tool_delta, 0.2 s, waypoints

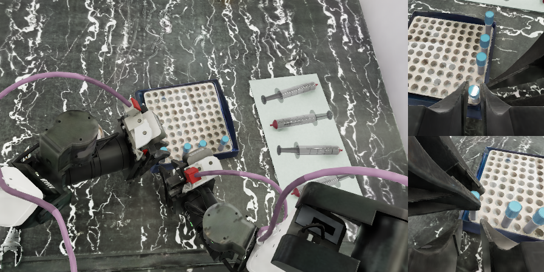R 28 649 225, -51 15 85, 86 2 51, 24. L 16 625 251, 87 28 41, 43 1 -90, 16. Camera 703, 13 90 41, 99 -14 0

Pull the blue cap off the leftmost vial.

R493503522501500499499 L500502500501500500499
